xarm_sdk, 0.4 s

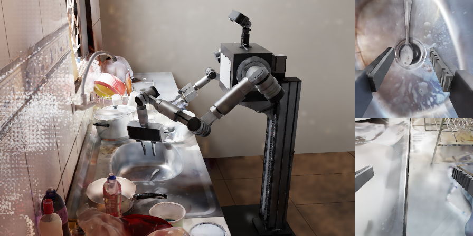R 320 -396 91, 81 2 -59, 2 -100 0, 92. L 474 140 33, -12 -30 -95, -93 37 0, 40. Camera 519 1838 828, -10 -93 -34, -99 10 0
right.set_servo_cartesian([319.7, -395.8, 90.5, 179.7, -53.6, 1.6])
right.set_gripper_position(850)
left.set_servo_cartesian([474.2, 140.5, 32.6, 179.8, -18.6, -111.9])
left.set_gripper_position(371)

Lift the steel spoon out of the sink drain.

right.set_servo_cartesian([319.7, -395.8, 90.5, 179.8, -53.6, 1.5])
left.set_servo_cartesian([470.5, 99.1, -51.8, 179.7, -18.2, -114.8])
left.set_gripper_position(360)
